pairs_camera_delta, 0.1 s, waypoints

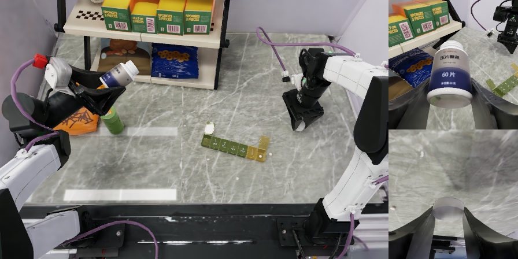R 340 -19 810, -1 45 89, 97 -23 12, 38. L -193 -117 598, 77 -62 14, 62 69 -36, 50. Camera 755, 2 -45 -89

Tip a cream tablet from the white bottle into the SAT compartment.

R: position x=+0 y=+6 z=+12 rotation rx=+0.1 ry=-0.2 rz=-0.2 grip=-38 | L: position x=+0 y=+0 z=-1 rotation rx=+0.3 ry=-0.3 rz=+0.3 grip=-42
